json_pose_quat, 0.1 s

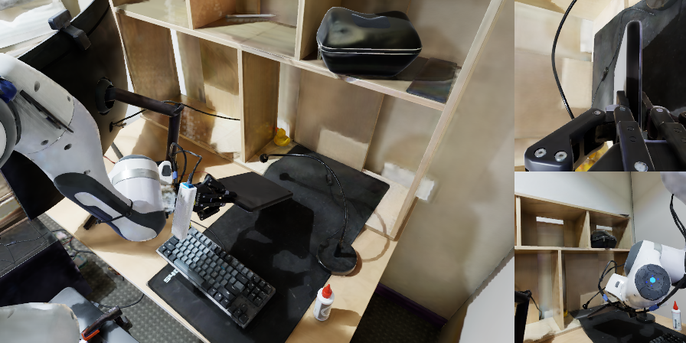R 558 -14 204, 77 -51 -38, -43 3 -90, 15. Camera 66 -426 886, 61 41 -68, 55 -83 0
{"arm": {"position": [0.558, -0.014, 0.204], "rotation": [0.209, -0.468, 0.686, -0.516], "gripper": 0.015}}

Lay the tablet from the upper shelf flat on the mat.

{"arm": {"position": [0.568, -0.034, 0.170], "rotation": [0.210, -0.461, 0.695, -0.510], "gripper": 0.000}}
